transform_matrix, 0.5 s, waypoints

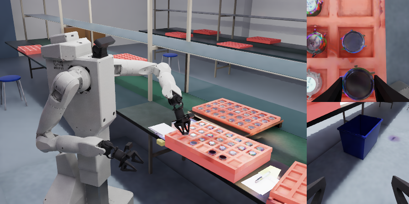R 453 -242 48, 95 1 -33, 1 -100 0, 89. L 618 94 135, 42 -22 -88, -45 -89 1, 42. Base. Camera 1086 -1548 952, -36 87 -34, 92 38 0
right matrix: 0.326 0.008 0.945 0.453 0.001 -1.000 0.008 -0.242 0.945 -0.002 -0.326 0.048; gripper: 0.089
left matrix: 0.786 -0.451 0.423 0.618 -0.394 -0.892 -0.219 0.094 0.476 0.006 -0.879 0.135; gripper: 0.042
base: 0.000 0.000 0.000

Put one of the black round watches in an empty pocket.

right matrix: 0.326 0.008 0.945 0.453 0.001 -1.000 0.008 -0.242 0.945 -0.002 -0.326 0.049
left matrix: 0.782 -0.456 0.424 0.604 -0.401 -0.890 -0.218 0.098 0.477 0.001 -0.879 0.123; gripper: 0.034
